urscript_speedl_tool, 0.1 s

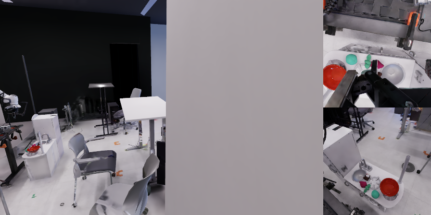R -2182 788 2297, -13 99 -5, -43 -1 90, 74. Camera 1281, 0 26 96, 100 0 0

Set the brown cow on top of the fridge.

speedl(in_tool([-0.089, -0.015, 0.116, 0.02, -0.05, 0.02]), a=5)
rq_move(41)
